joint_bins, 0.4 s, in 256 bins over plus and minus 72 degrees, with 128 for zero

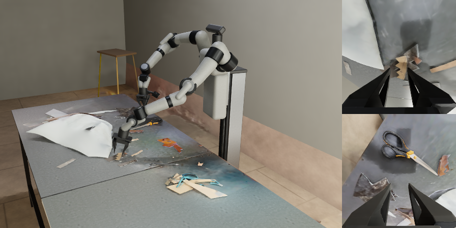R joints -68 65 -87 -94 -30 -26 -50, 366 -281 112, 0 -1 -100, 56 83 -1, 41. L joints -40 2 -20 -37 -72 -8 -54, 628 161 26, 29 1 -96, -91 33 -27, 40. Camera 907 1765 829, -32 -88 -34, -94 34 0

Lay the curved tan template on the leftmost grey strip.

128 128 128 128 128 128 128 117 114 138 85 128 168 132 133 116
